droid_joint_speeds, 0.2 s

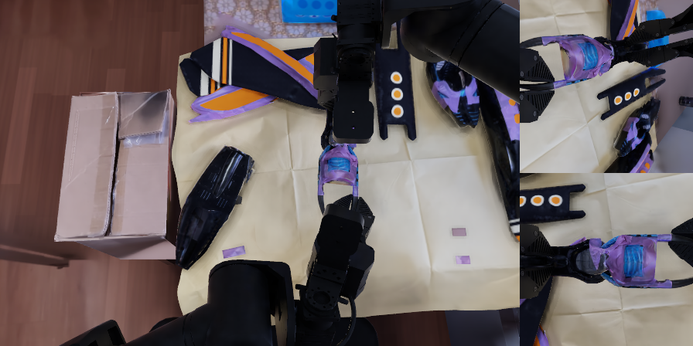R joints -78 -33 86 -77 22 -38 87, 490 -132 93, 9 -13 -99, 7 99 -12, 11. L joints -8 12 -62 -122 51 41 68, 315 -148 71, 70 -30 -65, -32 -94 9, 10. Camera 152 4 794, 29 0 -96, -1 -100 0

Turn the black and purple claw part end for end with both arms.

[-0.14, 0.08, 0.18, 0.10, 0.04, -0.30, -0.21, 1.00, -0.05, -0.20, -0.20, 0.27, -0.07, -0.36, 0.34, 1.00]
